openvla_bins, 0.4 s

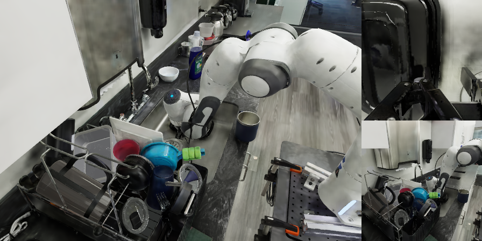R 23 63 1210, 16 44 88, -34 86 -37, 46. Camera 705, 0 -77 -63

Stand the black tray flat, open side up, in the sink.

132 111 127 179 140 113 163
